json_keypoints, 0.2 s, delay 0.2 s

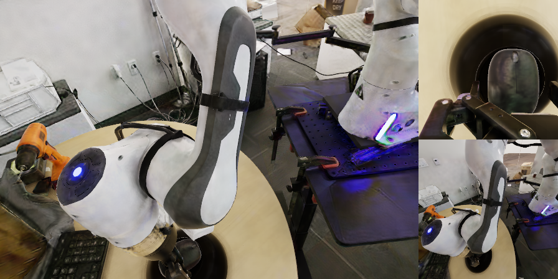R 542 262 76, -13 -6 -99, -38 93 0, 87. Camera 427 458 616, 2 -71 -70, -99 9 -12
{"arm": {"points": [556.9, 268.7, 195.0, 562.0, 212.5, 76.4, 521.5, 311.5, 76.0]}}

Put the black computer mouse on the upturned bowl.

{"arm": {"points": [556.9, 267.9, 272.2, 562.0, 211.5, 153.5, 521.3, 311.1, 153.3]}}
